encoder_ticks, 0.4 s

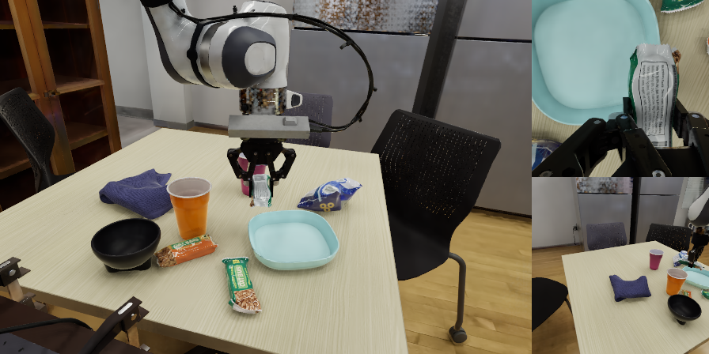R joints -6 33 -9 -118 6 151 -41, 565 -151 116, -1 -2 -100, -37 93 -2, 39. Camera -3 -340 435, 86 27 -43, 32 -95 4
1985,2425,1945,703,2114,3764,1577,39

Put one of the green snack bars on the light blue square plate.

1900,2463,1982,681,2127,3829,1455,0
